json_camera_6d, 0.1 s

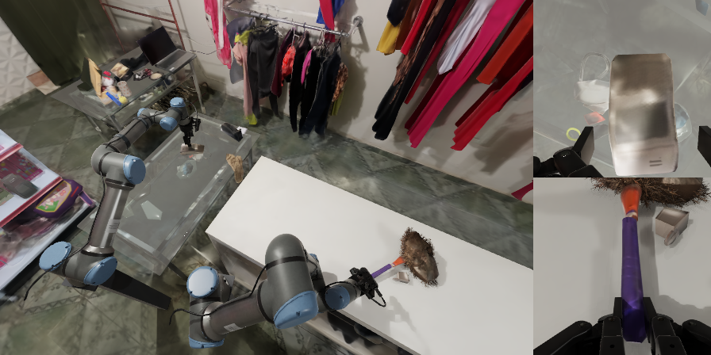R 461 458 1066, 70 7 71, 45 72 -52, 20. L -499 -238 1562, 0 58 81, 2 81 -58, 88. Camera 1163, 0 -58 -81
{"right": {"position": [0.461, 0.458, 1.066], "rotation": [0.553, -0.687, -0.472, 0.454, 0.723, -0.520], "gripper": 0.020}, "left": {"position": [-0.499, -0.238, 1.562], "rotation": [1.000, -0.017, 0.013, 0.021, 0.812, -0.584], "gripper": 0.088}}

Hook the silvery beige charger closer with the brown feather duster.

{"right": {"position": [0.462, 0.457, 1.070], "rotation": [0.542, -0.689, -0.482, 0.455, 0.722, -0.521], "gripper": 0.000}, "left": {"position": [-0.499, -0.239, 1.562], "rotation": [1.000, -0.017, 0.013, 0.021, 0.812, -0.584], "gripper": 0.088}}
